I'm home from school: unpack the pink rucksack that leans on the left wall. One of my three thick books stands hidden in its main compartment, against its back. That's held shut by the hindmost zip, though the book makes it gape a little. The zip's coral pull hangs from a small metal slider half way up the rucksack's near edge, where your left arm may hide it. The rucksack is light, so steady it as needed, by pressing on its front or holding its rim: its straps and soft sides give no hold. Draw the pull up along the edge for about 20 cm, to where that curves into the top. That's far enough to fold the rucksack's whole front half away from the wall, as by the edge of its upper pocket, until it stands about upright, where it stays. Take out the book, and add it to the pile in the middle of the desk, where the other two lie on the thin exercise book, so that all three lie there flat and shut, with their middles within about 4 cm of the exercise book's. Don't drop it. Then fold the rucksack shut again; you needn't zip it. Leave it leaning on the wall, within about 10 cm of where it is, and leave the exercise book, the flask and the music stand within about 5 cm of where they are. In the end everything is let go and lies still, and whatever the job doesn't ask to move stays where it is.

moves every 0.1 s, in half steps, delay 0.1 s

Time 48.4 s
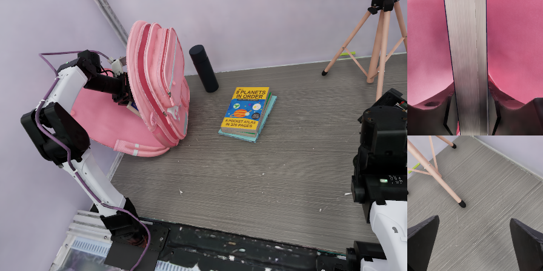C548 R572630339573522565557532425087 L395635418542582540591465477026

L492496492499496504480
L492496494
L493496496
L493496498
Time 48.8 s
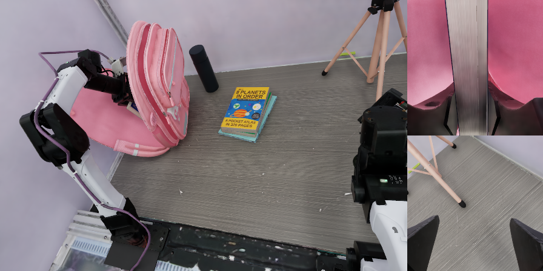C548 R572630339573522565557532425087 L395635417539583540592467478025

L496496499
L496496501
L498496501
L498496501
L500496500
hold
L501498498498502501490
L500500494
L492486471497496505490
L484470446498492509490
L481464437499490511490
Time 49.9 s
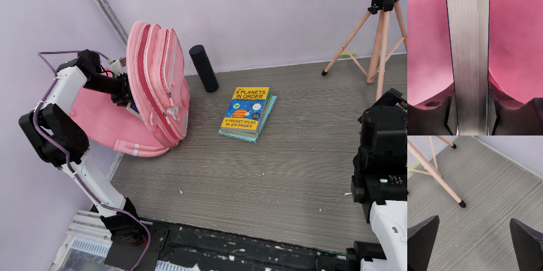C548 R572630339573522565557532425087 L394634415538584539592468480025

L478446417502482514490
L473436408504476515490
L479444406504470514490
L485448415505468511490
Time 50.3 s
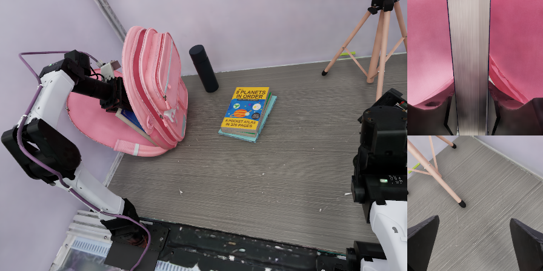C548 R572630339573522565557532425087 L391626400528587541596476486025

L489458428505468509490
L493482452499474504490
L497498449493474504490
L503500451495472503490
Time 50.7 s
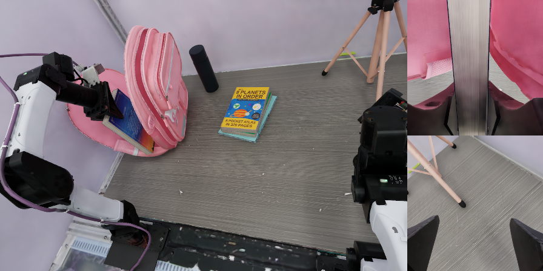C548 R572630339573522565557532425087 L389618387517587547598482496025

L508494444497470505490
L508488461501476504490
L508490461502472501490
L509498458502468499490
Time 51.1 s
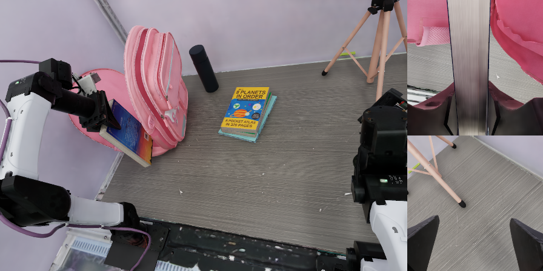C548 R572630339573522565557532425087 L390616374509589544599486509025

L514506453500464500490
L522508442499462498490
L524510442501462496490
L525518446500460492490
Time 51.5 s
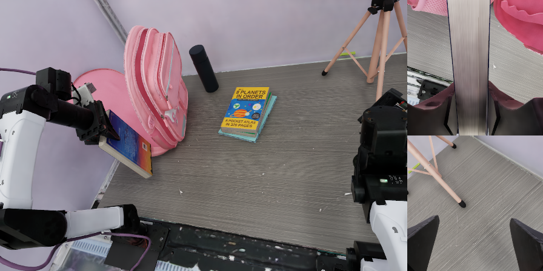C548 R572630339573522565557532425087 L392616361503590544597487521025

L517516473498466494490
L525520479497464488490
L537524482498462484490
L545530482497462482490
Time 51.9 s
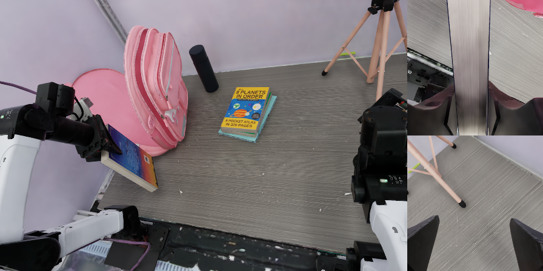C548 R572630339573522565557532425087 L396618349501591542593484532025

L558526476500462477490
L566524482499460473490
L570524491500460471490
L582514499500462471490
